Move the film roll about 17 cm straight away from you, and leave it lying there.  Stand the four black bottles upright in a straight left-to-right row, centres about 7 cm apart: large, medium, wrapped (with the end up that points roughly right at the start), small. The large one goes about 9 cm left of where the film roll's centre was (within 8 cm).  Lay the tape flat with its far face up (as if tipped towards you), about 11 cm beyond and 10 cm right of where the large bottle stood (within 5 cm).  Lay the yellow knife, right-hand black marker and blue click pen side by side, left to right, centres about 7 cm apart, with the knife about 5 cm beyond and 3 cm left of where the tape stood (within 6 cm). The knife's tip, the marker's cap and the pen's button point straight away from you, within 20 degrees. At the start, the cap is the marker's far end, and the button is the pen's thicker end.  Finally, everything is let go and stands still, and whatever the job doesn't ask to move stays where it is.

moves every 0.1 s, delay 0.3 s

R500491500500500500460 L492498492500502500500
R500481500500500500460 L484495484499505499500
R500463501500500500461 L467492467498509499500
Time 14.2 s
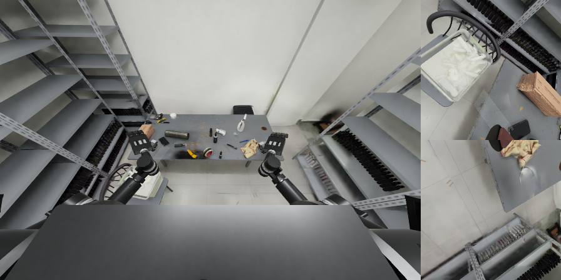C552 R626695378484562577599505516117e625652258 L381692378519559579598493482122e382652258 E500552

R499449501500500500463 L455488455497512499500
R498442501 L447487448496514499500
R499439501 L445486445497515498500
R499438502 L443485444497515499500
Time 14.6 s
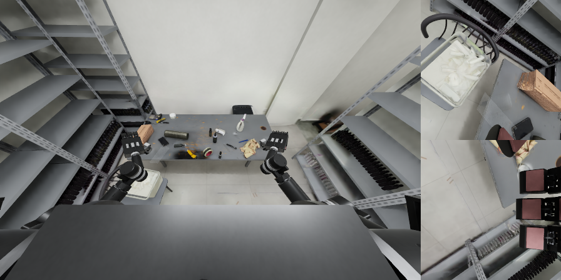C552 R626681377485564576599504516040e627651259 L369688366530560574595490470122e362648242 E500552

R499438502 L444485444496515499500
R499440502 L444485444496515500500
R499442502 L442485444496515501500
R499458502 L446487447496514500500
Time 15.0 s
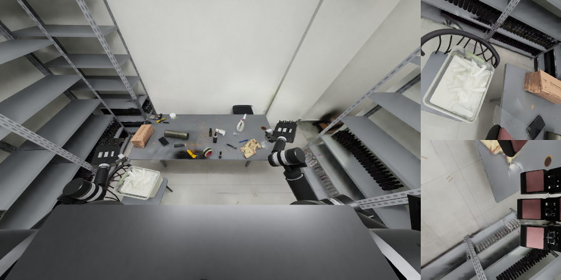C552 R626658377485564576599504516039e627650263 L350682346547561564586485451122e332630220 E500552

R499472502 L448488449496514501500
R499487501 L462493462496511502500
R499496501 L475496474497507503500
L488497488499503501500
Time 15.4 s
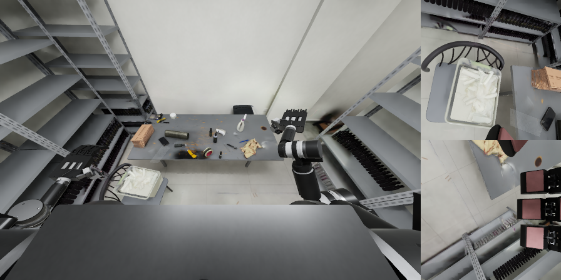C552 R626638377485563576599504516039e626646271 L328675324562561550573480434122e311596204 E500552

L496500497
hold
hold
B505500496
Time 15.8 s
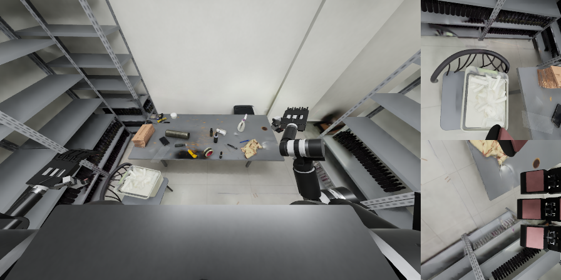C552 R625636378485563576599504516039e625646272 L319674315565563542567479429122e306580204 E500552

B510500493
B515499491
B519499488
B521499487
B521498486
B521498485
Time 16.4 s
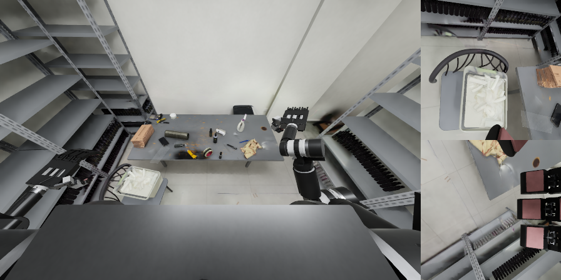C552 R626636378485563576599504516039e625646273 L319674316565563542567479429122e306580204 E500552

B521498485
B521497485
B522497485
B522497485
